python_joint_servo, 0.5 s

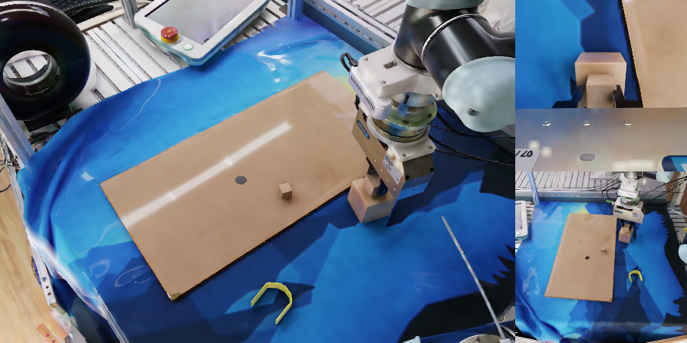R joints -28 -108 126 -108 -89 -98, 348 -61 83, 0 1 -100, 94 -35 0, 29. Camera 131 391 712, 46 -39 -80, -64 -77 1
arm.servo_j([-0.497, -1.885, 2.196, -1.885, -1.561, -1.713])
arm.gripper.move(0.029)

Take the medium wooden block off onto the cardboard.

arm.servo_j([-0.319, -1.694, 2.045, -1.928, -1.562, -1.536])
arm.gripper.move(0.000)
